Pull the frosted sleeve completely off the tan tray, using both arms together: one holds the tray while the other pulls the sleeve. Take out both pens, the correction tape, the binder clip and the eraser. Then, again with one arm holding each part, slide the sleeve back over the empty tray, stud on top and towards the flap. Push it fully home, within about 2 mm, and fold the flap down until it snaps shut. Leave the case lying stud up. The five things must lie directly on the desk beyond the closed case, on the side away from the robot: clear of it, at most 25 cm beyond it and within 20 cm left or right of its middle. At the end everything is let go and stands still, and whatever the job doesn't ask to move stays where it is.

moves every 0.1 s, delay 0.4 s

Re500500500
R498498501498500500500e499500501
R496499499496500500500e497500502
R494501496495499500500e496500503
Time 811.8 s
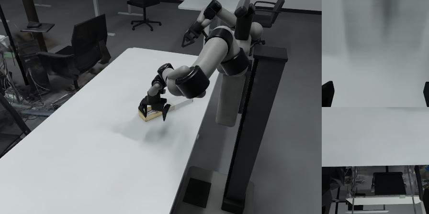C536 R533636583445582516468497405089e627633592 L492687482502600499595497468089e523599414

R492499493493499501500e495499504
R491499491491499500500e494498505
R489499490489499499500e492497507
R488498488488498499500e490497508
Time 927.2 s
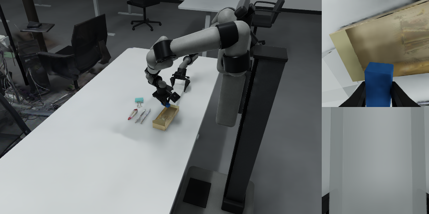C536 R528718591483587453406500534074e591607603 L505705538518597517433525430025e504598469

L483518524500480499490
L484519523500480498490
L489527516499485498490
L496534510499490498490
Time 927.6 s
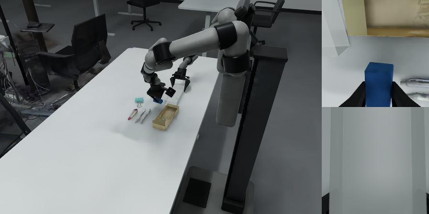C536 R528718591483587453406500534074e591607603 L494705546510597522456524413025e504601471

L504532504499496498490
L506525501
L504514501499500500514
L504509500499500500513
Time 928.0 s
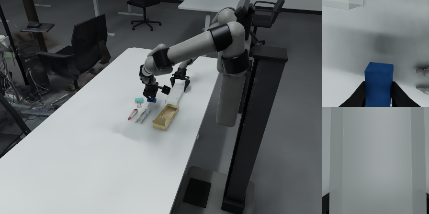C536 R528718591483587453406500534074e591607603 L486711554505597525478525406025e504609475

L504506500500500500510
L504506499
L503507498
L504507499
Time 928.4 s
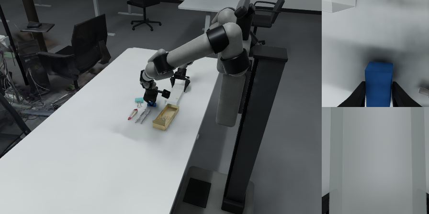C536 R528718591483587453406500534074e591607603 L486717554505597523480524405031e504614478

L503489499
L502471499499499499500
L503464496499492497540
L496465491499485497540e496477476
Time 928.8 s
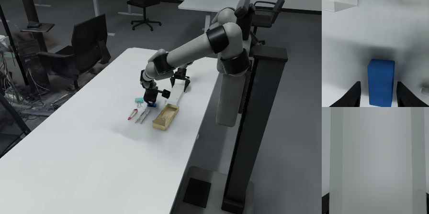C536 R528718591483587453406500534074e591607603 L486718555504597524481524405036e504614477

L499476487499482495540e497485474
L502484487499481495521
L502488487498481495510
L504489488498482494500
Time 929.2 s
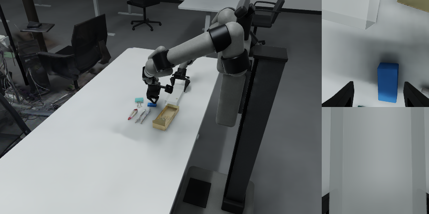C536 R528718591483587453406500534074e591607603 L491709555508597524488525404059e504609474

L503490488498482494500
L504490488498482494500
L505490488499482495500
L504490488499482495500
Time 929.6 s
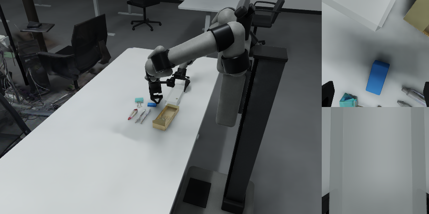C536 R528718591483587453406500534074e591607603 L494704551510596526516524404089e503606465

L503489489499482494500
L503489489499481494500
L504489491500481495500
L505490491500482495500
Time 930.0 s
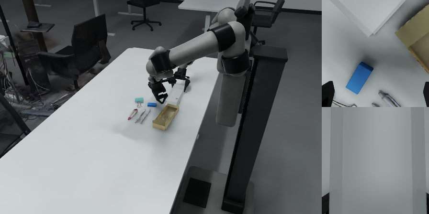C536 R528718591483587453406500534074e591607603 L498702547513595527541519411089e503604460

L507492490499482494500
L507494489499481493500
L509497489500483493500e501509484
L509501489500485494500
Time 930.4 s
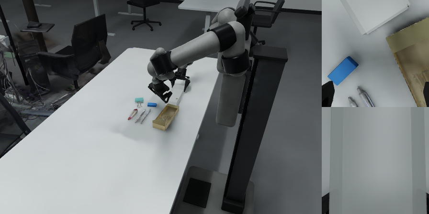C536 R528718591483587453406500534074e591607603 L501699543514595529564513425089e503603455

L509503490499488494500
L507503493499491495500
L505501495500493497500
L506502495500493497500
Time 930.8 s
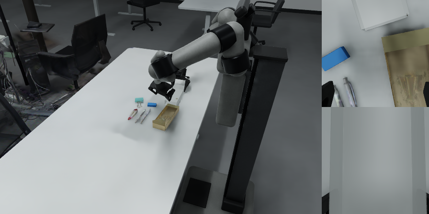C536 R528718591483587453406500534074e591607603 L503696539514594532581508442089e504604450

L506502495499494497500
L505502495499494497500
L505502495500494497500
L504502496500495497500
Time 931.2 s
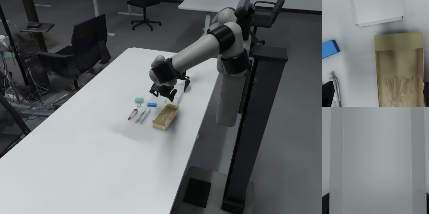C536 R528718591483587453406500534074e591607603 L505696537514593533588504452089e504607447

L502502497500497498500
hold
hold
L502500500
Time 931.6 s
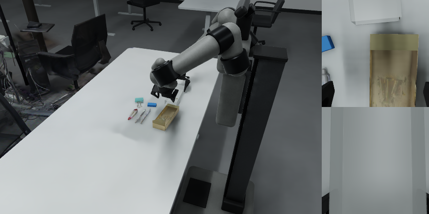C536 R528718591483587453406500534074e591607603 L507697535514593534591501459089e504608446

L502500500
hold
hold
hold
L497507486495501502500
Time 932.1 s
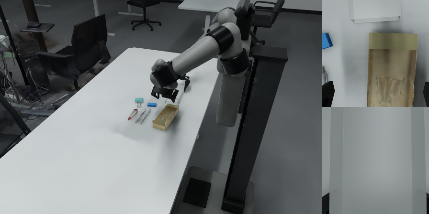C536 R528718591483587453406500534074e591607603 L507697535515593535592500460089e505609445

L494515473490501504500
L492516470489501505500
L489514471489502506500
L485513469489502508500
L487513471490502507500
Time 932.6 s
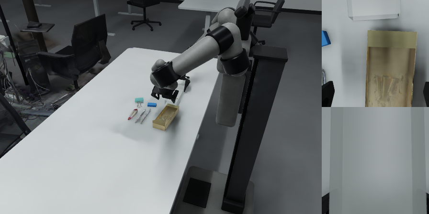C536 R528718591483587453406500534074e591607603 L508699533514594532592499461089e505609445

L489513479492502505500
L488512484493501505500
L491512486494501504500
L495506493497502503500
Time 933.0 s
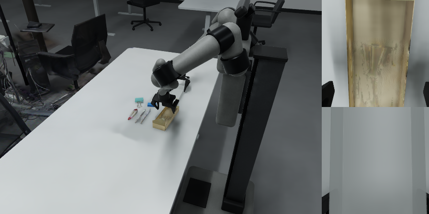C536 R528718591483587453406500534074e591607603 L507706520510598517591498459089e505608445

L495508497499501502500
L496509499
L497511499
L501508500
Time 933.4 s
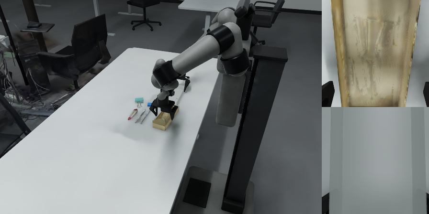C536 R528718591483587453406500534074e591607603 L504711514506599509591498459089e505609445

L501507501
L500507501
L500507501
L501507501
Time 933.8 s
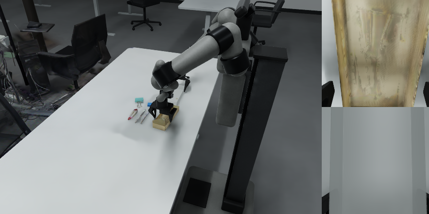C536 R528718591483587453406500534074e591607603 L502714513504600508592499460089e505610446

L501507501
L500508500
L500505500500502501474
L500503501500502501474
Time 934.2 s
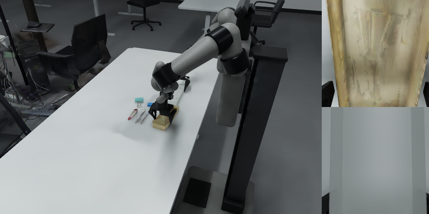C536 R528718591483587453406500534074e591607603 L502716513504600508592499460089e505611446

L500501501500501501485
L500501501500501500494
L500501501500501500494
L500501500500501500494
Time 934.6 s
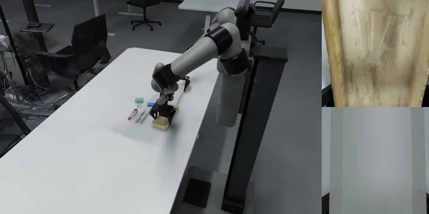C536 R528718591483587453406500534074e591607603 L502718513504600508591499459074e505612447

hold
hold
hold
hold
L496496502496501502490
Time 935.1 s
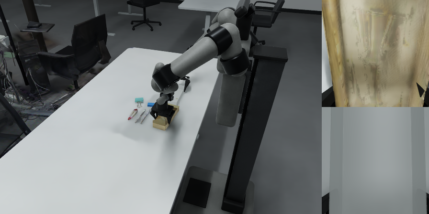C536 R528718591483587453406500534074e591607603 L502718513504600508591500459070e505613447

L492491505492502504490
L490487507490503505504
L487484507490503506500
L485483506490503507500
L485483506490502507500
L491488509494501504500
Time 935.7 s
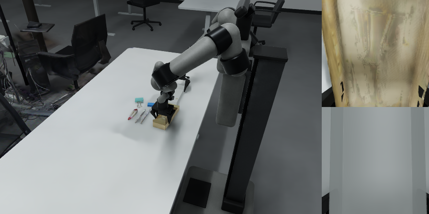C536 R528718591483587453406500534074e591607603 L502717514502600502590499457070e504613451

L496493513497500502500
L501496514
L502497515
L498493512
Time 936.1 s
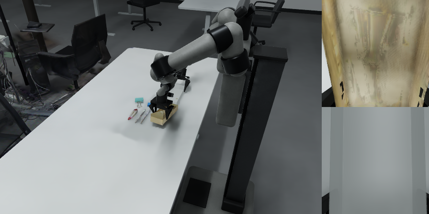C536 R528718591483587453406500534074e591607603 L499712517496599490589499454070e503610461

L495490511502499500500
L492488511503499500500
L491487511503499499490
L496494508505497498490
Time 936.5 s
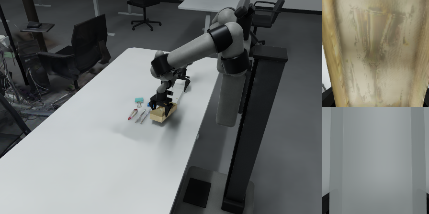C536 R528718592483587453406500534074e592607603 L498712520493599486589499454070e503610466

L500500508509494498504
L504506506510493498500
R505503498 L509510504510494496500
R505503498 L509510503509494496500
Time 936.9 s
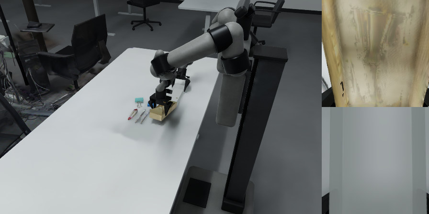C536 R527718592483587453406500534075e592607603 L498710523496599488589498455070e503610465

R504502499 L508510503509493496500
R503502499 L508507507506495497500
R502501499 L507504508503498498500
L505501509
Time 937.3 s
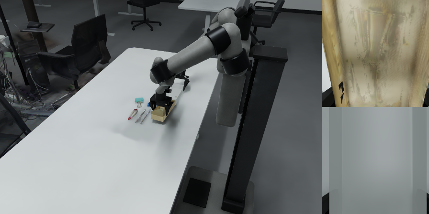C536 R526717592482587454406498534075e591607603 L500713524499600499592500462070e503615460

L504500509
L505499509
L505499509
L506500509502500499500
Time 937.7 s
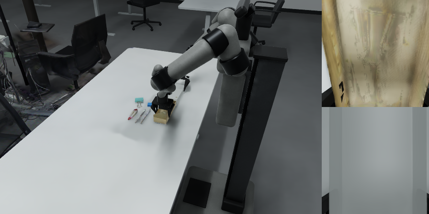C536 R527718593483587454406499534074e591607603 L502716525502600505594500466070e503619457

L506500509e501508500
L505500509
L506501509
L505500507
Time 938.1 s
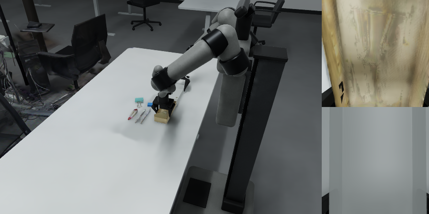C536 R528718593483587454406500534074e591607603 L503717527502600505594500466070e503621458

L505500505
L504500504
L504500504
L504500504
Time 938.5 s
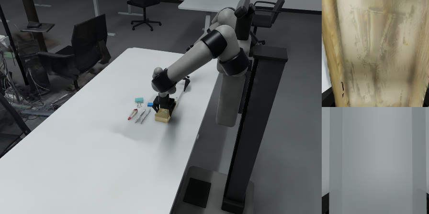C536 R528718593483587454406500534074e592607603 L504717528502600506594500467070e504623458

L504500504
L503500503
L504500503
L503500503
L503500503
R495500488 L503500503
R491500476 L503500503
R488499467 L503500503
R488499471
R490500474
R490501474
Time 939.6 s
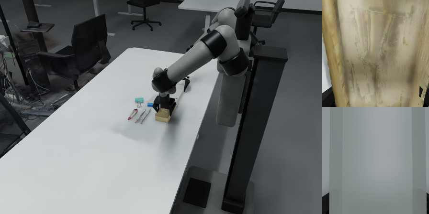C536 R527718590483587453406500534075e591607603 L505717529503600506594499466070e504623459

R494500485
R497500496
R500500504 L500500500501499500521
R501500504 L500500500501499500521
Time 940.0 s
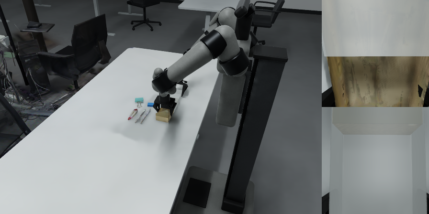C536 R522718576483587453406500533074e589608603 L505717529503600506594499466070e504624459

R501500505 L499500498500500500514
R501500505 L499500498
R501501505 L498499498
R501501504 L497499498
